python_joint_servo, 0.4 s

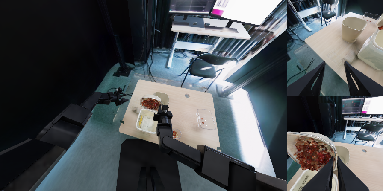R joints -1 16 65 -97 -24 -66 -3, 445 -78 259, 96 -5 -26, -5 -100 -1, 9. L joints 26 -25 -28 46 -3 -54 11, 567 181 156, 35 -74 -57, -90 -43 0, 51. Torso joints 20. Base. Camera 219 27 775, 51 1 -86, 0 -100 -2
right.servo_j([-0.009, 0.278, 1.126, -1.701, -0.424, -1.161, -0.055])
right.gripper.move(0.009)
left.servo_j([0.446, -0.428, -0.493, 0.811, -0.060, -0.943, 0.187])
left.gripper.move(0.051)
torso.move(0.020)
base.move(0.000, 0.000, 0.000)

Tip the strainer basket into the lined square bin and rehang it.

right.servo_j([0.101, 0.213, 1.042, -1.579, -0.383, -1.081, -0.398])
right.gripper.move(0.000)
